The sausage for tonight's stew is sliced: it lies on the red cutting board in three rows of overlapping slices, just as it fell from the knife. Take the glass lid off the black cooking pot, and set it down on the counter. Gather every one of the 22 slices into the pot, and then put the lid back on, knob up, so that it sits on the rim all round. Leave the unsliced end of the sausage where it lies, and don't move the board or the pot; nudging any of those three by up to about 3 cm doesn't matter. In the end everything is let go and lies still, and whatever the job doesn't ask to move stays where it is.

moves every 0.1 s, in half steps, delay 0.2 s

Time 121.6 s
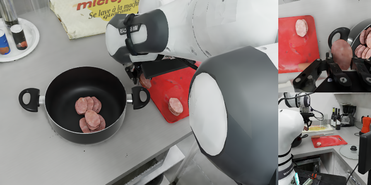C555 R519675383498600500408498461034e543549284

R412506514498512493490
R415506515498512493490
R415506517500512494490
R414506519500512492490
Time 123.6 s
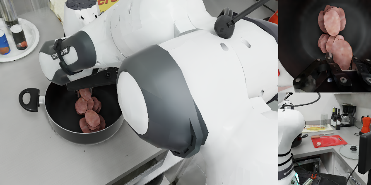C555 R477696383498600497404497473034e527563301

R502534517506502493490
R502532517506502493490
R501528519508502494490
R503522519508502494490
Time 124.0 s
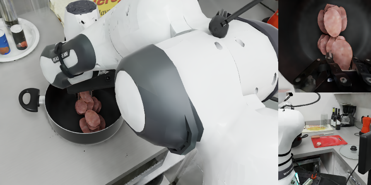C555 R477699383498600497404497473034e527565302

R503516519508502494490
R504514518508502494528
R502512517506502493528
R502512515506502493528
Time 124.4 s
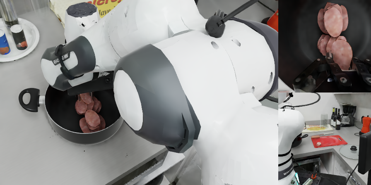C555 R477701384497600497404497473034e526566303

R501512513505502495520
R500510508503502497511
R501506504
hold
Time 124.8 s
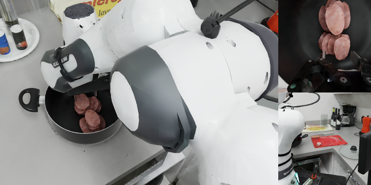C555 R477702385500600499404500473061e525566303

hold
hold
hold
hold
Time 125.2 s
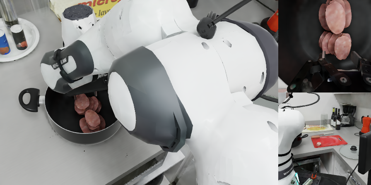C555 R477703386500600500404500474062e525567304

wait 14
R501466496
R501432496
R501392496
R503362497
R535366495499496502514
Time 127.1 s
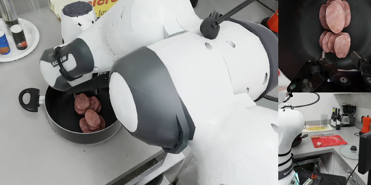C555 R477699386501600500404501474062e526565302

R566382493499494502514
R590430489499490504510
R601468485497488505500
R598496482497486505500
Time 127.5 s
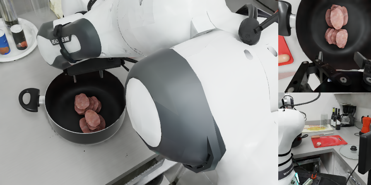C555 R482680387502600501404502473076e530557294

R593506483497486505500
R588506486498486506500
R585502491500486506500
R584500495502486507500
